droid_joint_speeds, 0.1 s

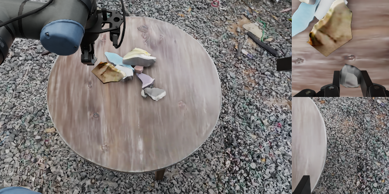R joints -71 -54 -112 -77 82 16, 374 -383 855, 48 1 -88, 0 -100 -1, 88. L joints -98 -96 -95 -79 90 79, 506 129 690, 1 0 -100, -100 -3 -1, 26. Camera 15 18 1409, 45 -6 -89, -3 -100 6

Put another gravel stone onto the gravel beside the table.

[0.00, 0.00, 0.00, 0.00, 0.00, 0.00, 0.00, 0.38, 0.10, 0.20, -0.30, 0.00, 0.38, 0.99]
